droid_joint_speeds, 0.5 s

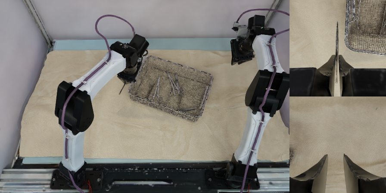R joints -10 130 124 -59 -7 -17, 508 -388 115, 44 5 -90, 13 -99 2, 26. L joints -32 116 107 -63 -16 -6, 385 116 139, 40 7 -91, -34 -91 -22, 4. Camera -174 27 934, 52 1 -86, 0 -100 -1

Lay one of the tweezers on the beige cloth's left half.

[0.25, -0.09, -0.15, 0.03, 0.07, 0.18, 0.68, 0.26, -0.43, -0.61, 0.20, 0.09, 0.06, 1.00]
